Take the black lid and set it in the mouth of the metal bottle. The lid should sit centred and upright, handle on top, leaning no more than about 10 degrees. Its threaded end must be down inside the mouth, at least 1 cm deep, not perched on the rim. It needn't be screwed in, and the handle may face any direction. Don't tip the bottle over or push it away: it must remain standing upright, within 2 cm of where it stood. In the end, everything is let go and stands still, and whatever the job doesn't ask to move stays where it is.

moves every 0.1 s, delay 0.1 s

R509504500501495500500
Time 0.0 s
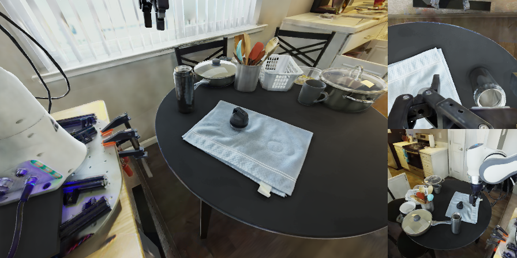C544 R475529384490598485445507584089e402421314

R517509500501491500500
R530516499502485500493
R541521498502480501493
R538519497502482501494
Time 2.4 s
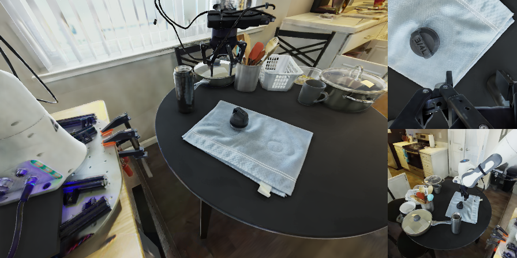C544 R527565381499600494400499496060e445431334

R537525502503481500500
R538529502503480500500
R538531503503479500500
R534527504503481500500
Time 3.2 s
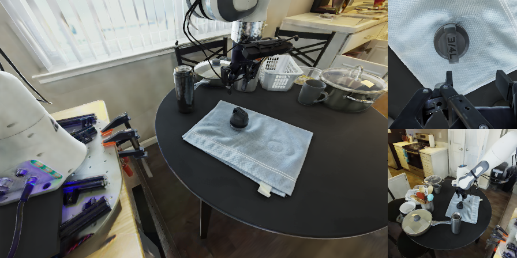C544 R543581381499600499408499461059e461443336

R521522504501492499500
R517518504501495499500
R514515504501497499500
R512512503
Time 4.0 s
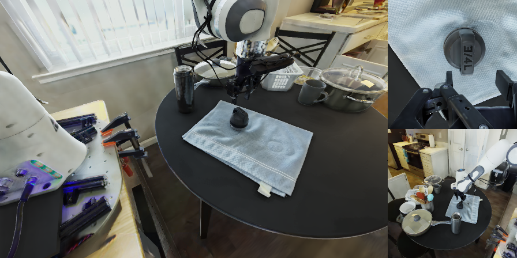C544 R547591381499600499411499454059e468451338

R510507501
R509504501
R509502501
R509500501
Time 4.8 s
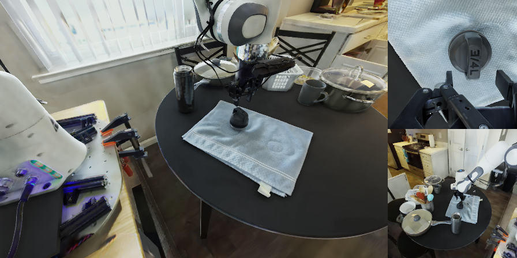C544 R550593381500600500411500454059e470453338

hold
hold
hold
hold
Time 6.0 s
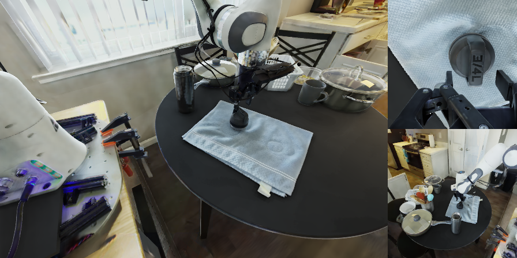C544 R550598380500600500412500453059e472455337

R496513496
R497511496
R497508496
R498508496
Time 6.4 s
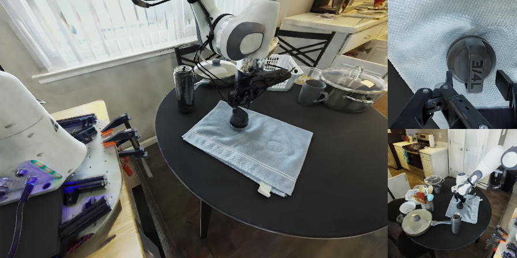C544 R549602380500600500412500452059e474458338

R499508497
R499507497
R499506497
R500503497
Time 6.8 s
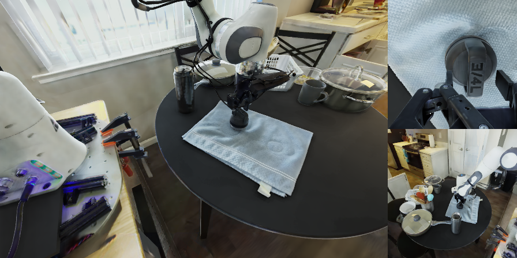C544 R548604380500600501412500452059e474459338

R501502497
R501501497
R501501497
R501501497499499500460
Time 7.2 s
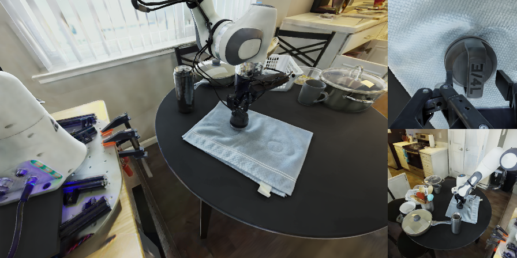C544 R548604380500600501412500452059e475459338

R500501498499499500460
R500500499500499500460
R500500500500500500460
R500500500500500500462
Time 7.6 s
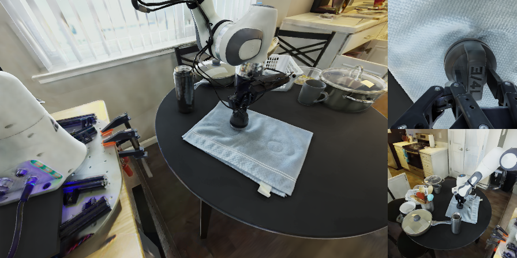C544 R549605379500600500412500452034e475459338

R500500500500500500471
R500500501500500500480
R500500501500500500480
R500500501500500500480
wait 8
R499489500
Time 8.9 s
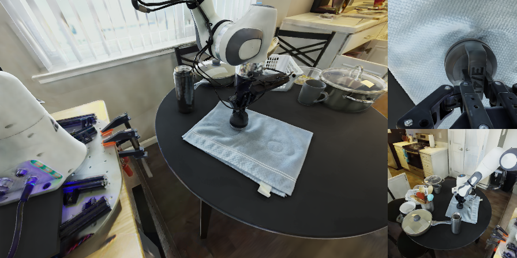C544 R549605379500600500412500452020e474459338

R499479500
R496460501501503500490
R492441502502506501490
R483425504503511502490
R473415505503515503490
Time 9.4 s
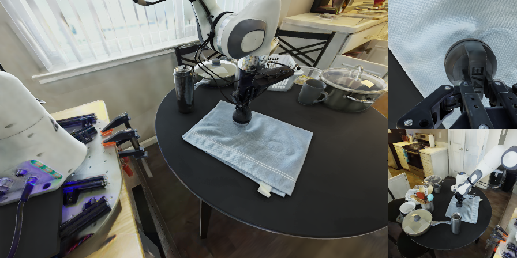C544 R551597381502600502411503454020e472455337

R471434500502513504490
R463436501503514504490
R458437502503516504490
R450435508504518504490
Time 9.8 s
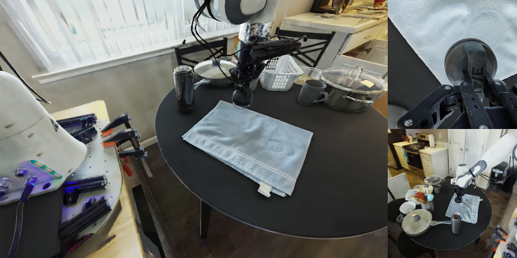C544 R548578385502600505406504465020e463444335

R444431511504519503490
R452447505502514503490
R446452506502514503490
R441455509502516503490
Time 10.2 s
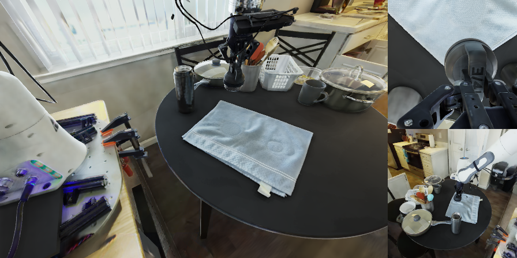C544 R539562391502599510402504480020e451435332

R439461513503516503490
R438464514502515503490
R440468512502514502490
R454477503501511502490
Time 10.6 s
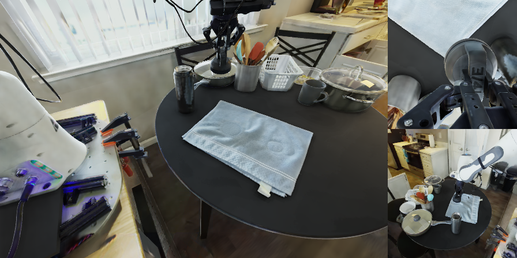C544 R526552398502599515400503493020e440429331

R455482503501511502490
R455486504501512501490
R450487509501513501490
R459489506501510500490
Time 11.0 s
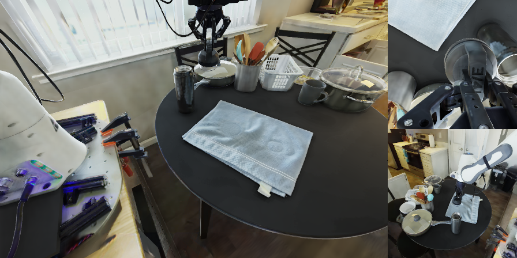C544 R515548403501599517400501503020e432425329

R458491508501511500490
R460493507502511500490
R461495507502511499490
R464496506502510499490
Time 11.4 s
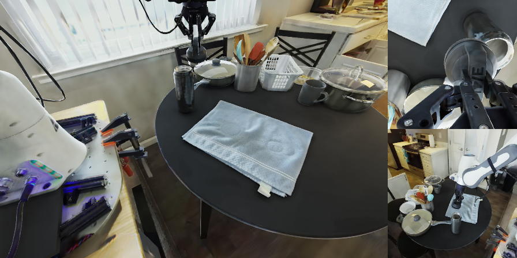C544 R504546408501598518401499511020e426424329

R472496501501508499490
R476497498500507499490
R480498497500506499490
R482499497500505499490
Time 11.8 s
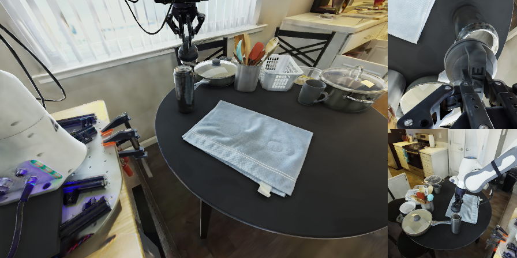C544 R497546412502598520401499517020e422423328

R483499497500504499490
R484498497500504499490
R484498497500504499490
R484498497500504499490
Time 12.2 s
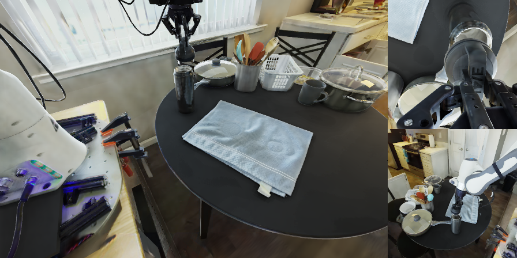C544 R494547413502598520402499519020e421423328

R485498496500504499490
R488497495500503499490
R491497493500503499490
R493496492500503499490
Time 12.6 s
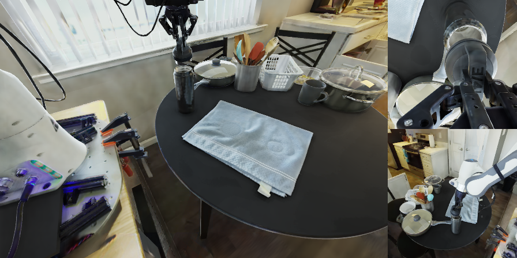C544 R492547415502598520402498520020e420423328

R493496492500503498490
R493496492
R494497492
R496497493
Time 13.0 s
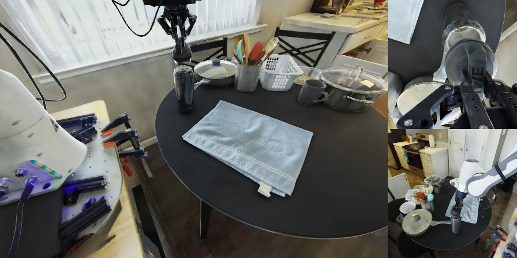C544 R491547414504598521402499522020e419422328

R499498495
R501499498
R502501500
R502502501
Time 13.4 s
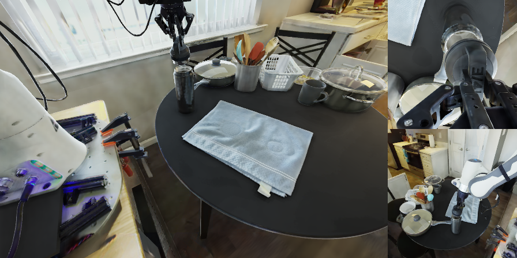C544 R490546412505598520403500523020e416422327

R502502502
R501502502
R501502502
R501502503
R501502502
R501502502
R501501502
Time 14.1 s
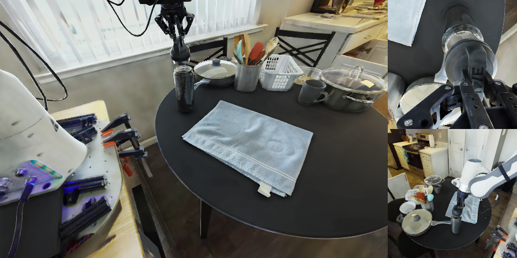C544 R490546412505598520403500523020e416422327

R501501502
R501500502
R501499502
R501499502
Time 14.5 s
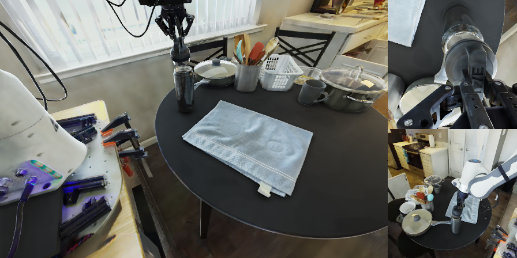C544 R490546412505598520403500523020e417422327

R501499502
hold
hold
hold
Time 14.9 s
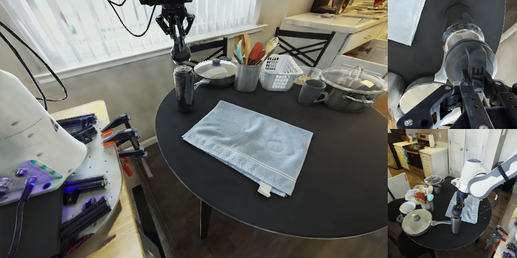C544 R490546413505598521403500523020e417422327

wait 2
R501507500500499500490
R503514501501498499490
R503518501
R502519500
R500517499
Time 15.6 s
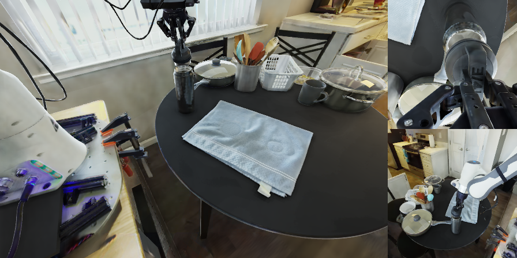C544 R491549414505598521402500522020e419423328

R500513498
R499508497
R499505496
R498504494
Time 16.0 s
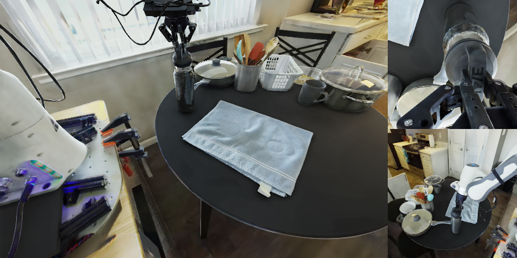C544 R491552414504598521402500521020e422423330

R498504493
R497505491
R497506490
R497507490498501499490
R496509489496501500490
R497510491493501501490
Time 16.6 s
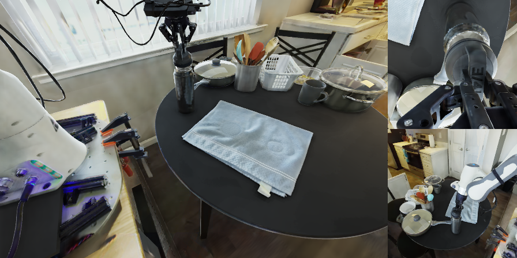C544 R491552414505598521402500521020e422423330

R497511493491501502490
R497512497489501503490
R500510502488501503490
R501508505488501503490
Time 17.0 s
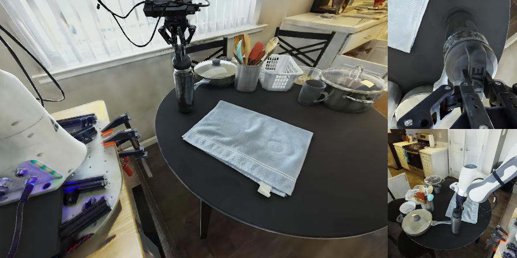C544 R491554413504599514402501520020e424424331

R501507506489502503490
R501506505491502503490
R500506503492502502490
R500504501494501501490
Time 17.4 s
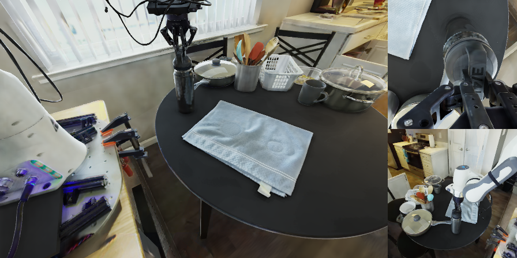C544 R491556414501600506402500520020e429425333

R499503500496501500490
R499502499497501500490
R499502499
R499502499
